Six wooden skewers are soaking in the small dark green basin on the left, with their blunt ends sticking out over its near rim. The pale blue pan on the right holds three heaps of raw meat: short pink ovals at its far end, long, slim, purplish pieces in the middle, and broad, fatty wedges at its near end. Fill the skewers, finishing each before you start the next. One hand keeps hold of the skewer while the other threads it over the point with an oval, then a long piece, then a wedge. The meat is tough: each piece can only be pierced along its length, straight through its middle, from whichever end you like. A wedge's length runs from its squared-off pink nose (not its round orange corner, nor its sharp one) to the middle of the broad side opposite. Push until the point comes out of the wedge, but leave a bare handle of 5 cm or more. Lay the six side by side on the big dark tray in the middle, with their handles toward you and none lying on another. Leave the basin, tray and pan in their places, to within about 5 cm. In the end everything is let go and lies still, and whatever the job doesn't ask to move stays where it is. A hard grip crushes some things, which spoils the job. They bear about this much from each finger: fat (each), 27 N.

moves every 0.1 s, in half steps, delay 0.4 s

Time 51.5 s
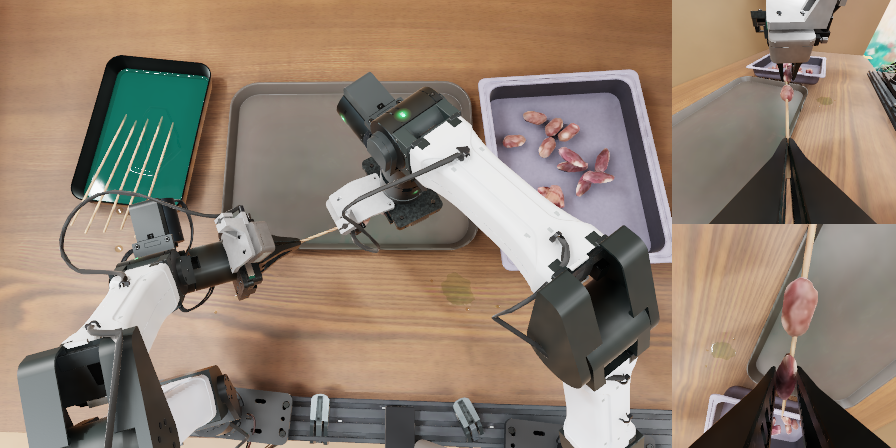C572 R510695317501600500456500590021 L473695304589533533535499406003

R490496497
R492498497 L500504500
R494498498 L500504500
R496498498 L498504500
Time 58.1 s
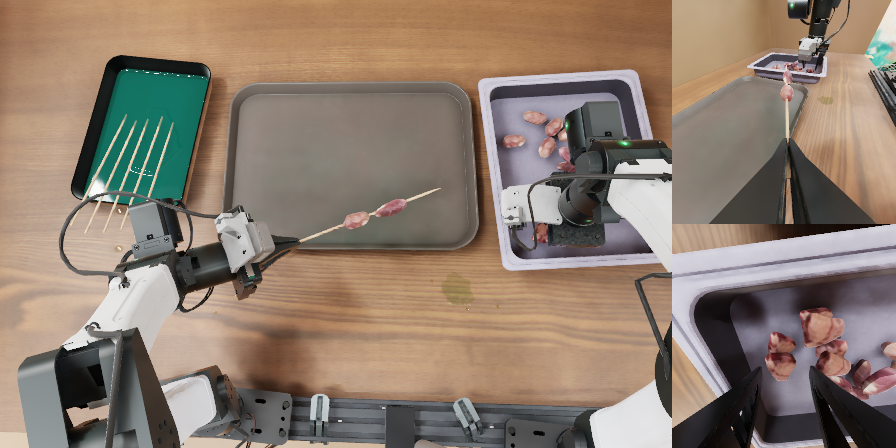C572 R571710313506600503507496600049 L473695304588533533536499407003

R501522492492500495500
R500518494492500495500
R500510496
hold
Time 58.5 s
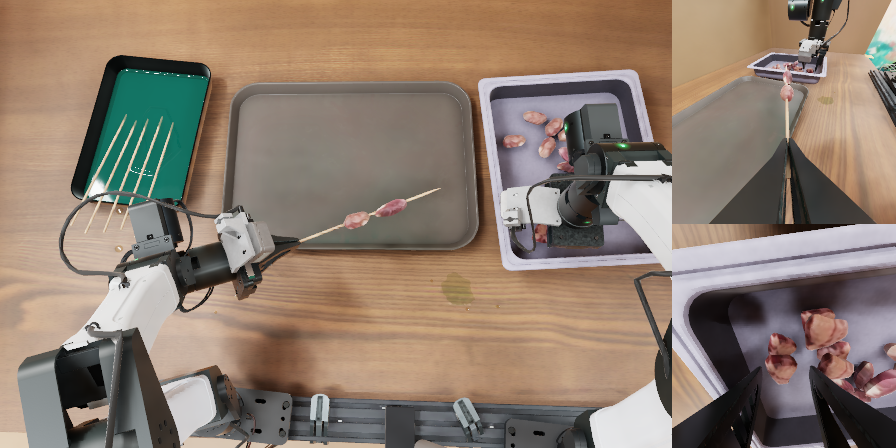C572 R571711313506600503507496600049 L473695304588533533536499407003

hold
hold
hold
hold
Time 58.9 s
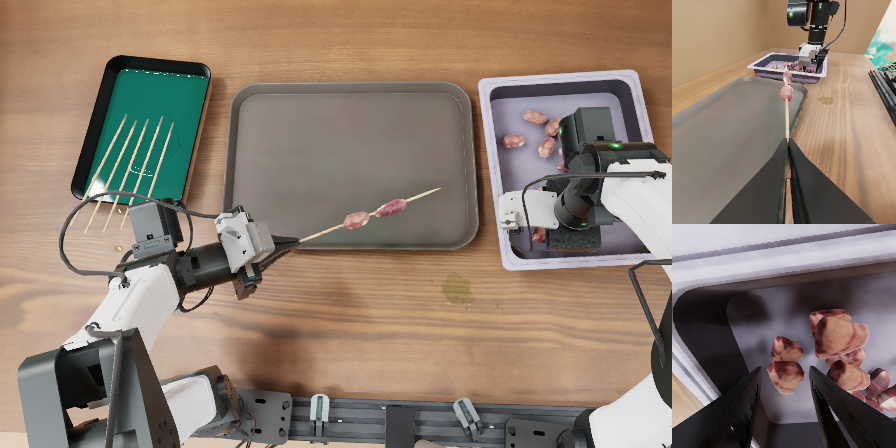C572 R571714312507600500506500600049 L473695304588533533536499407003

R500498504
R500498504
R500498504
R500498504
R500498504
R500498504502500500495
R500498504502500500495
R500496504502500500493
R500498502500500500493
R500498502502500500493
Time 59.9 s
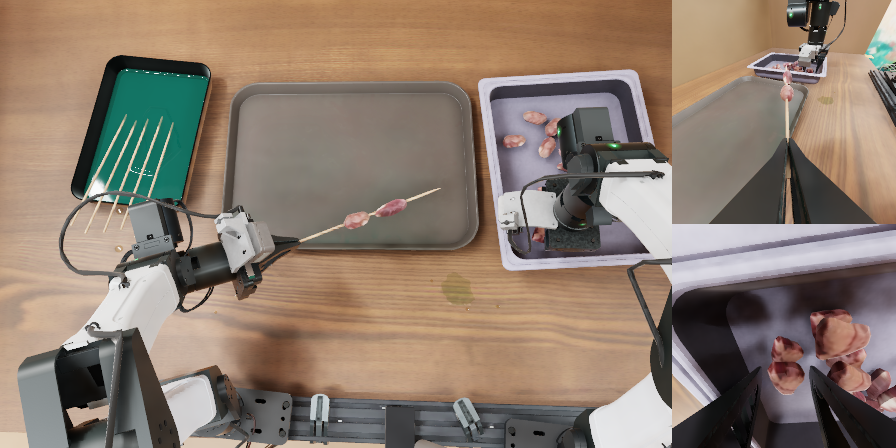C572 R571714312508600500507500600048 L473695304588533533536499407003

R500498504502500500493
R500498502500500500493
R500498500500500500493
R500498502502500500493
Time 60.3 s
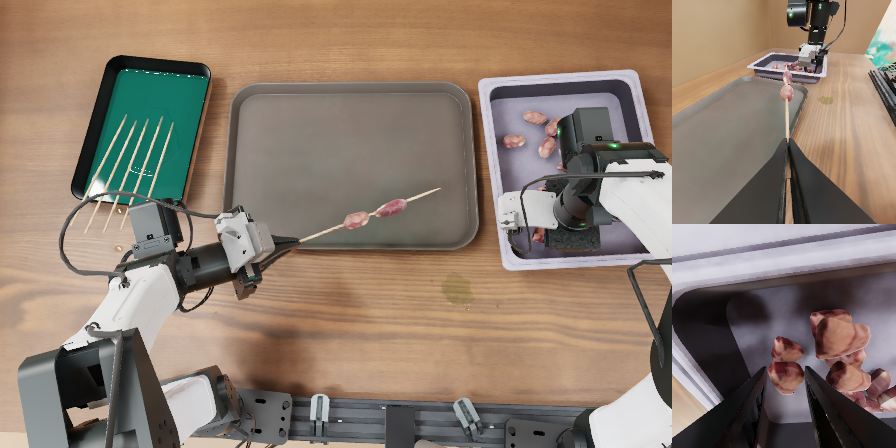C572 R571714312508600500507500600038 L473695304588533533536499407003

R498498502500500500495
R500498498500500500495
R499494508502500500507
R499488514504502500500
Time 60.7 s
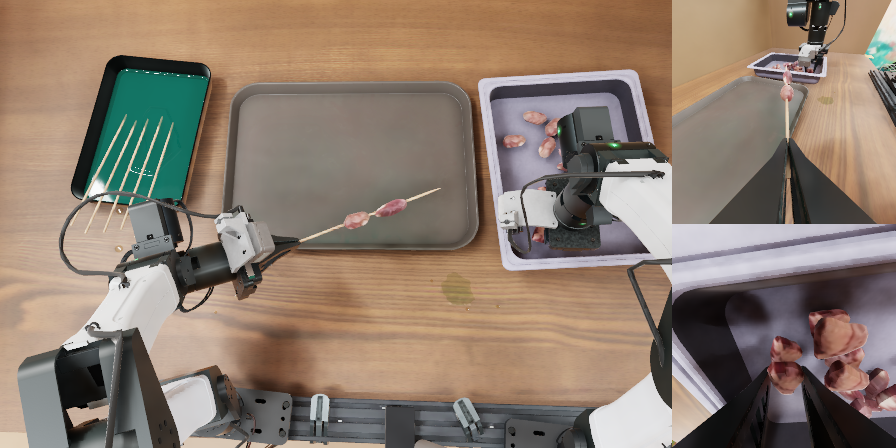C572 R571714312508600500507499600031 L473695304588533533536499407003

R499470516506500500500
R499454514506498500500
R487422511504484500500
R475390514506470502500
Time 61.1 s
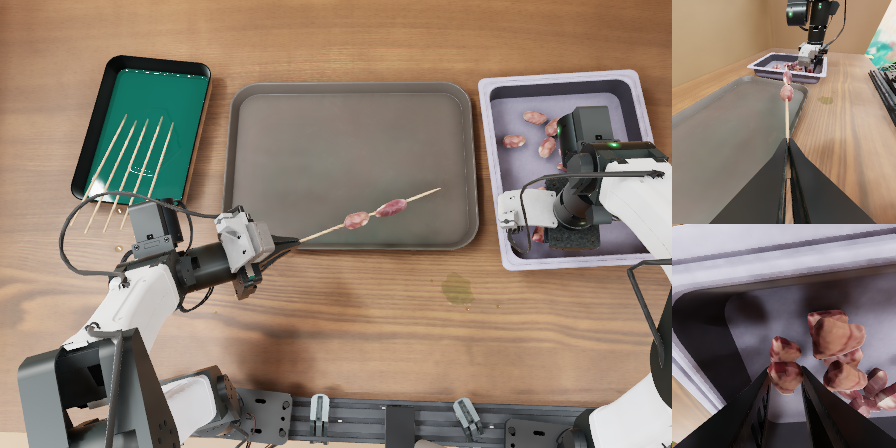C572 R571713314508600501507498600031 L473695304588533533536499407003

R423400540510452505500
R377426561510440505500
R349464561504442504500
R350496553496452504500
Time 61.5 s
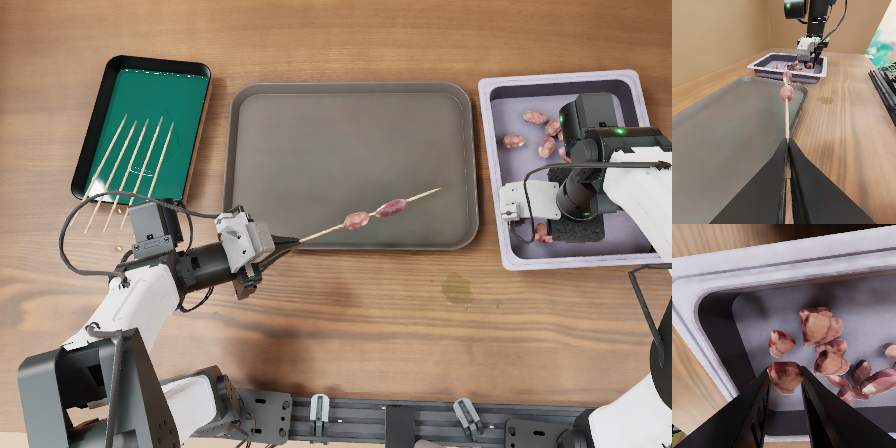C572 R570707314508600498504501600031 L473695304588533533536499407003

R386512527492472503500
R411510511494486504500
R438504497496494504500
R448502496
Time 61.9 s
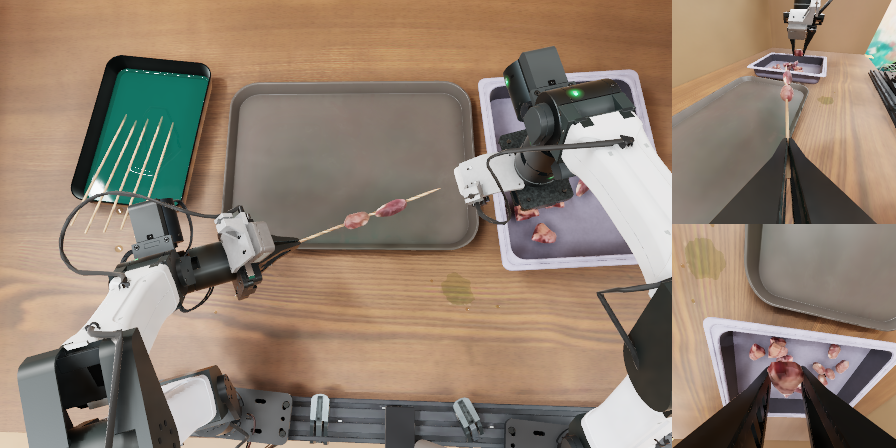C572 R550694324507600506475496597031 L473695304588533533536499407003

R468504494
R482506495494502502500
R492506495494502502500
R494506498
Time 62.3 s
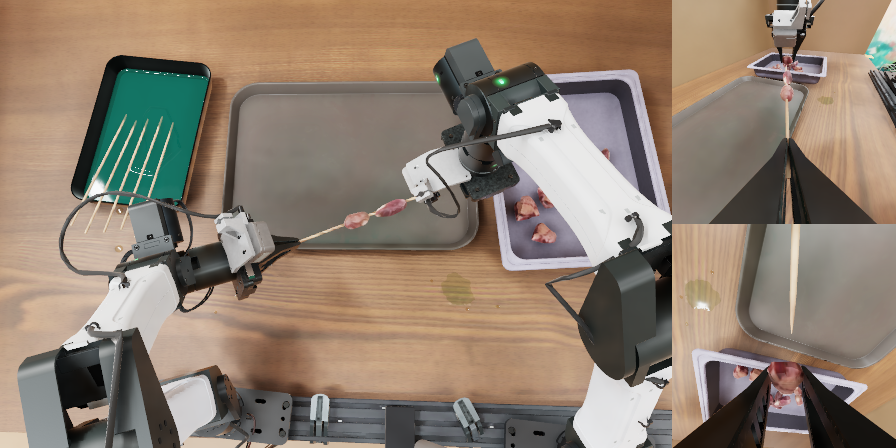C572 R535695327506600505464497593031 L473695304588533533536499407003

R494506496
R496506496
R496506496
R496504498
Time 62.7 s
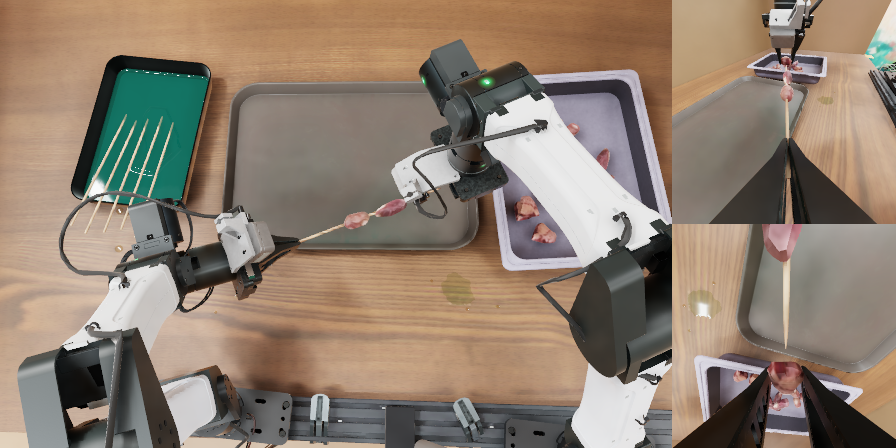C572 R533695327506600505464498593031 L473695304588533533536499407003

hold
hold
hold
hold
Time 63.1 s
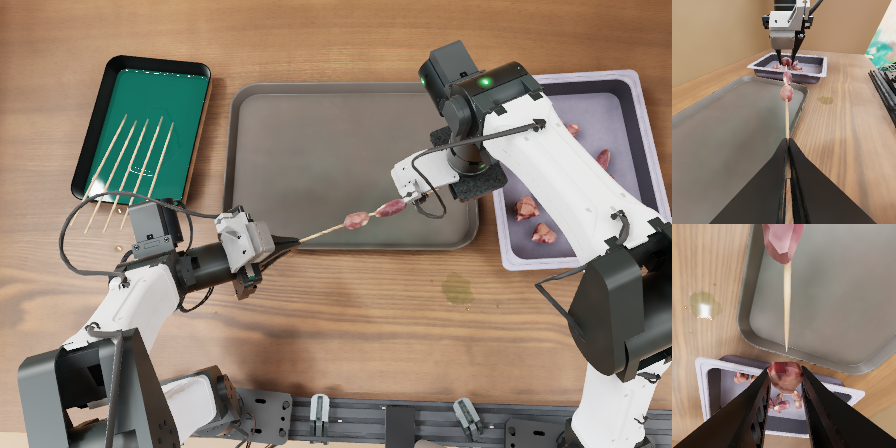C572 R533695326506600503465499594031 L473695304588533533536499407003

hold
hold
R500500500
R498500500
